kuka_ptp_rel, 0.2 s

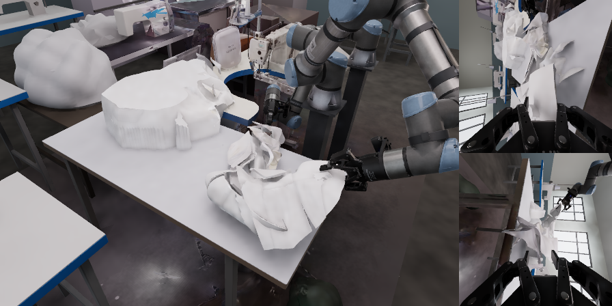R joints -17 -177 -69 59 130 -99, 187 475 39, -41 91 -8, -10 5 99, 54. L joints 49 -129 -82 -105 53 235, -205 866 204, 83 9 -55, -54 -13 -83, 53. Camera -351 1600 810, 44 -66 -61, -83 -56 1

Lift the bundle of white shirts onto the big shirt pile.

R: PTP_REL {A1 0.13, A2 -0.18, A3 0.35, A4 0.28, A5 -0.16, A6 0.21}
L: GRIP(21.0)
